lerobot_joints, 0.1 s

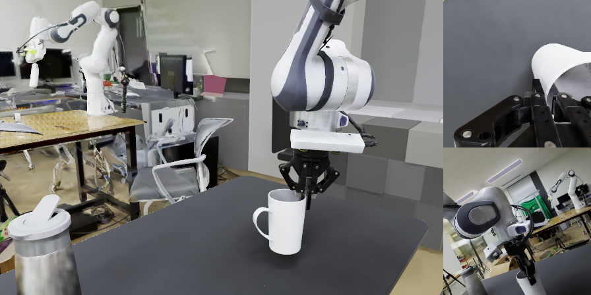R joints 0 12 -20 -143 18 154 14, 442 -171 162, 3 4 -100, 77 64 5, 6. Camera 64 501 483, 66 -71 -25, -73 -68 0
{"j1.pos": -0.2, "j2.pos": 12.1, "j3.pos": -20.2, "j4.pos": -143.2, "j5.pos": 18.2, "j6.pos": 154.3, "j7.pos": 13.6, "grip.pos": 8}

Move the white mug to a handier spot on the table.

{"j1.pos": 8.4, "j2.pos": 12.2, "j3.pos": -18.9, "j4.pos": -142.2, "j5.pos": 15.1, "j6.pos": 155.2, "j7.pos": 33.4, "grip.pos": 1}
